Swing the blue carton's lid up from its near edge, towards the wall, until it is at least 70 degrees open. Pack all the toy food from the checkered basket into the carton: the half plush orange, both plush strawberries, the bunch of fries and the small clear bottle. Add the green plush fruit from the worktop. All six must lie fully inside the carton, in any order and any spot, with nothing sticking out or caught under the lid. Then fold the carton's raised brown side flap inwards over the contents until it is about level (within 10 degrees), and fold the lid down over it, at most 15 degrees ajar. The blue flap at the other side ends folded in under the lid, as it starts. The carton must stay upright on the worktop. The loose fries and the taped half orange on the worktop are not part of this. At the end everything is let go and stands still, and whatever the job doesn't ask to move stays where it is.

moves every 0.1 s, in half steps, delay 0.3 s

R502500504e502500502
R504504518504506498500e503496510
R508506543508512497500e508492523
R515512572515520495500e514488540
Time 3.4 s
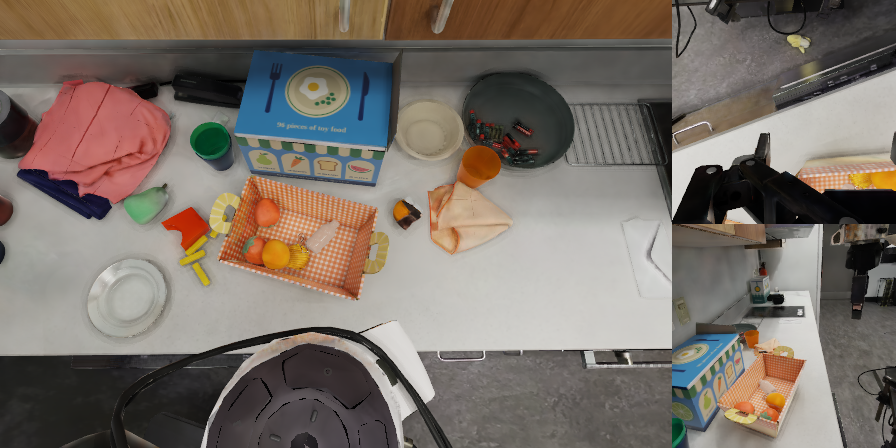C573 R493626235498600495406499533088e459537126

R519518598519530494500e520484560
R518522622521536494500e527482577
R518524642525542494500e531480595
R518524663528546497500e534482610
R519526677532550499500e536486622
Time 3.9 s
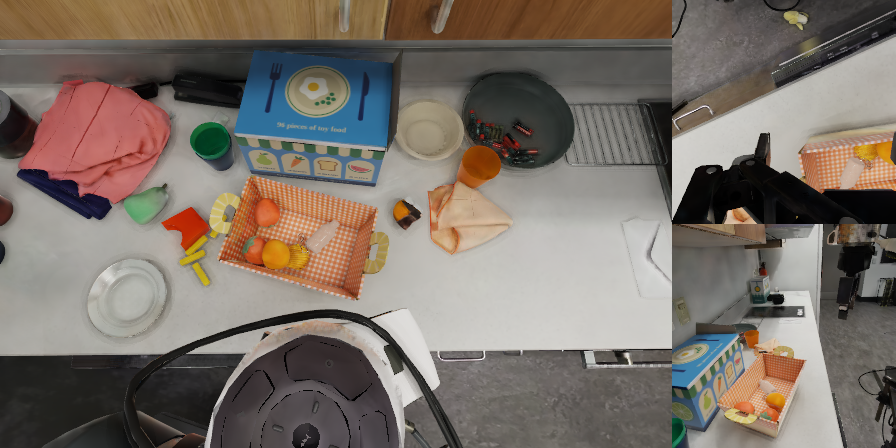C573 R496627244501600504409499542088e460536130

R518530685536552503500e538492630
R516532690540554506500e537500636
R510534692543556510500e537508640
R504534689545556516500e535516640
R498534683546556521500e535524640
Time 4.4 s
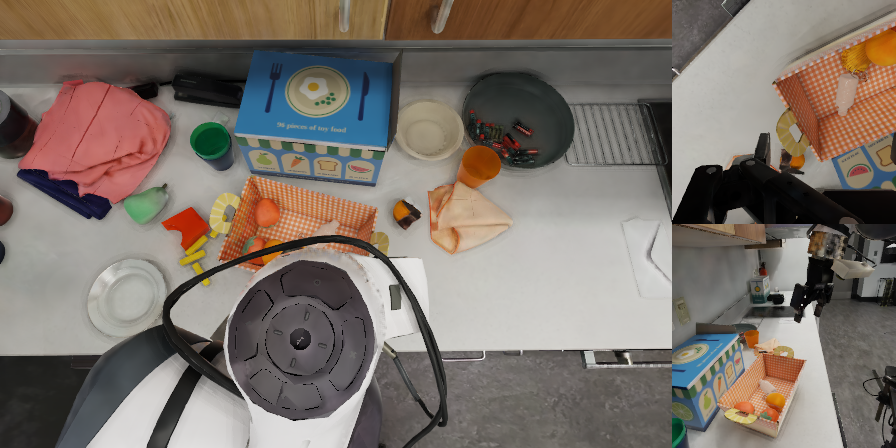C573 R499632272506597525426488566088e465533147

R493534674546554525500e533532638
R490534664547552529500e529540633
R485534651547548531500e526546627
R483532635545544532500e523550619
R484530619543540534500e522554609
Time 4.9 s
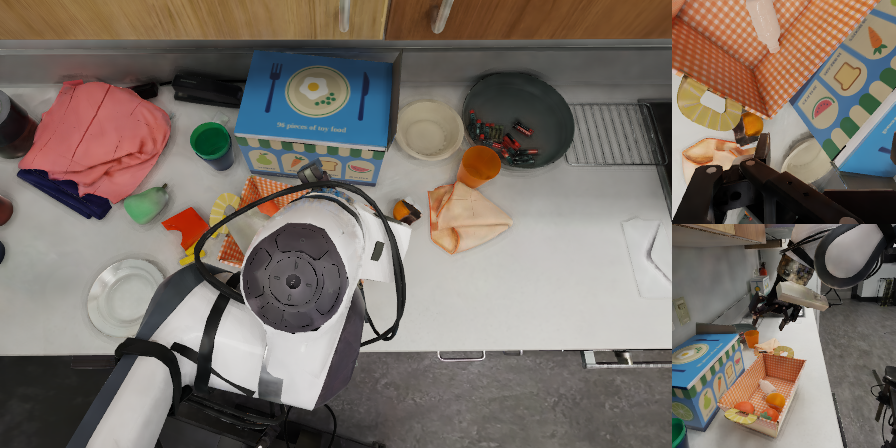C573 R500639304510586550455459579088e471536170

R484526605541536534500e519554598
R483520591537532534500e516552586
R487516577533528531500e513550574
R490512561528524527500e510544561
R493506550522516520500e508536547
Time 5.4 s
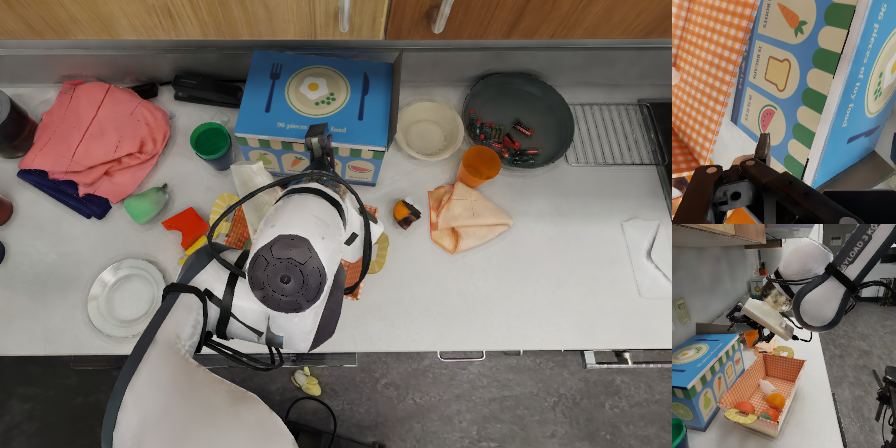C573 R496646324511571570486432572088e475544189

R492500537517510514500e503526532
R495494528511506509500e502516520
R498490520508504505500
R498488516506502503500
R499488514
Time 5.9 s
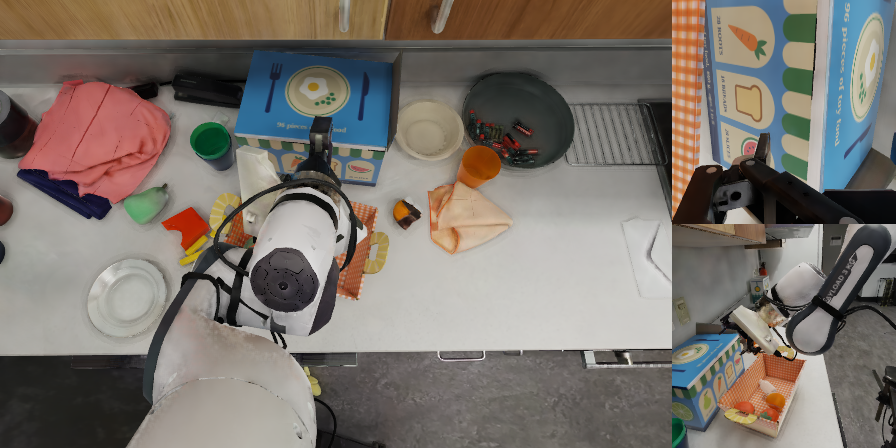C573 R494650332511562578504422562088e477551199

R499490512
R499494510
R499498508
R499500506
hold
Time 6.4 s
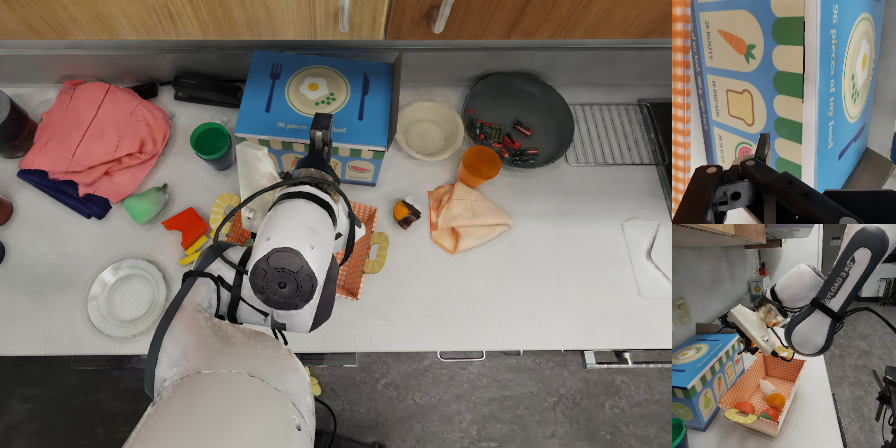C573 R494649333511561579506420560088e476551200

hold
hold
hold
hold
R499500506
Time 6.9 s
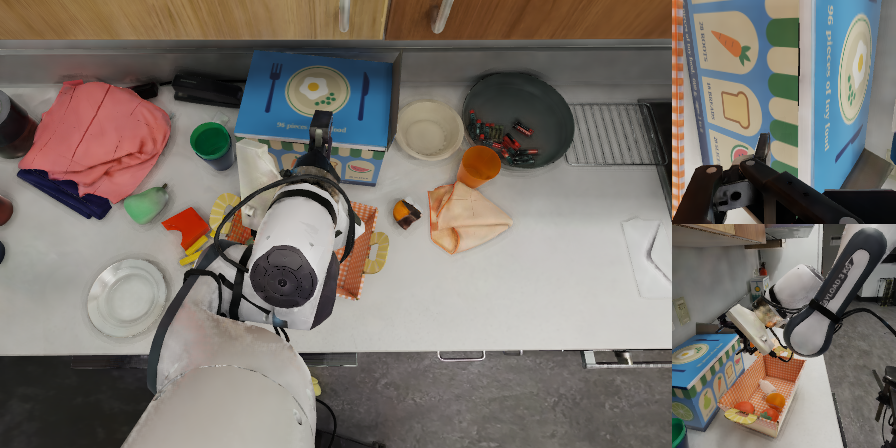C573 R494649334511560579506420560088e476552201

R498500516
R500502524498498502500
R499506530
R499510530
R502510522
R502512518
R500514516
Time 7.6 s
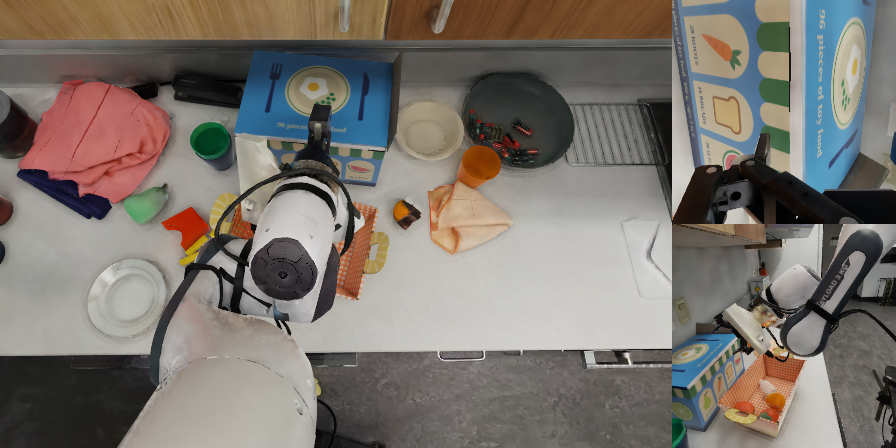C573 R494649338510559580506420559088e477553202

R500514516
R500514516
R499512514
R499510510
R497506506
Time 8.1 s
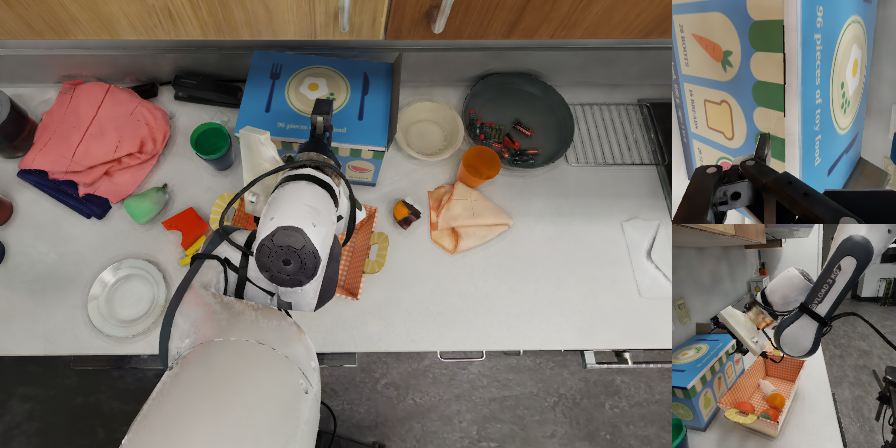C573 R494650341510559580506419559088e477555204

R498504504
R496504502
R496504500
R496502500
hold
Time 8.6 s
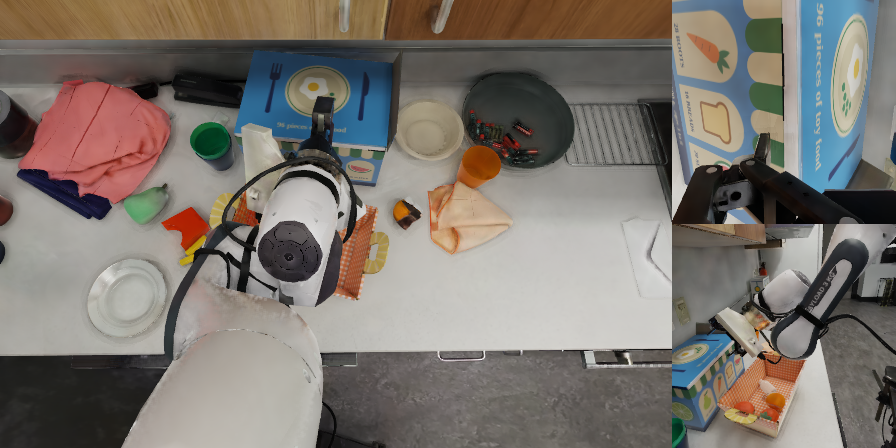C573 R494651342510560580506420559088e477557206

hold
hold
hold
R504498496
R504498496
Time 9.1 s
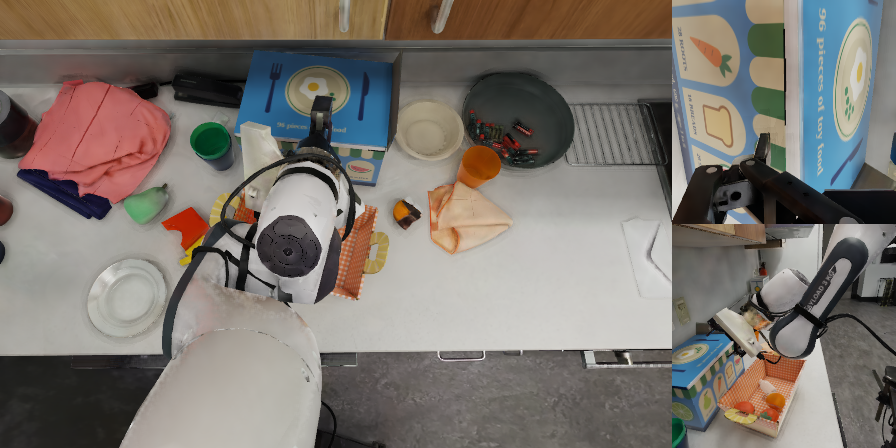C573 R494651342509561579507420560088e477557206

R504498496500500500478
R502498498500500498478
R500500498500500498480
hold
hold
hold
